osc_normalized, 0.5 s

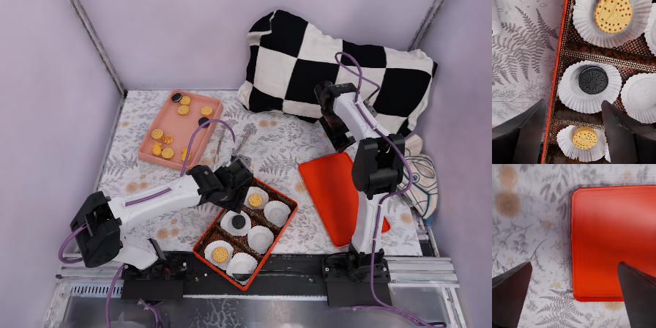R 413 -281 122, 14 -48 -87, -95 -30 1, 89. L 181 74 116, 39 -18 -90, -39 -92 2, 54. Camera -180 6 971, 50 2 -86, 1 -100 -2

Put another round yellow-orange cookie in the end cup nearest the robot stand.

[0.000, 0.000, 0.000, 0.000, 0.000, 0.000, -1.00, 0.278, 0.253, -0.010, -0.009, 0.021, 0.278, -0.21]
